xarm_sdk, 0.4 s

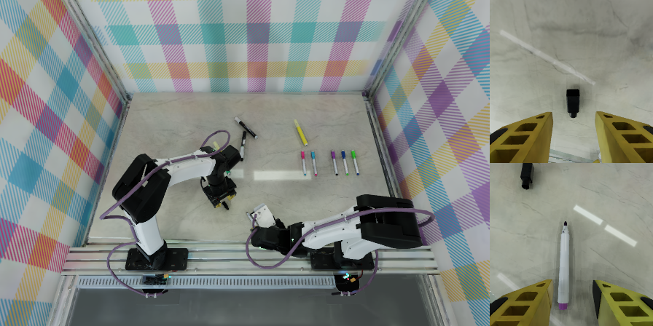R 112 -41 25, 55 37 -75, 57 -82 1, 33. L 201 90 36, -16 -10 -98, 55 -83 -1, 36. Camera -169 1 952, 50 1 -87, 0 -100 -1
right.set_servo_cartesian([111.9, -41.3, 25.4, 179.3, -41.8, 35.2])
right.set_gripper_position(305)
left.set_servo_cartesian([200.7, 89.9, 35.9, -179.6, 11.1, 33.6])
left.set_gripper_position(328)

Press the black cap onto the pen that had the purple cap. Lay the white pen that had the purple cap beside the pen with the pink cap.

right.set_servo_cartesian([112.0, -30.8, 33.7, 178.5, -44.2, 34.7])
right.set_gripper_position(313)
left.set_servo_cartesian([200.7, 89.9, 35.9, -179.7, 11.0, 33.6])
left.set_gripper_position(341)
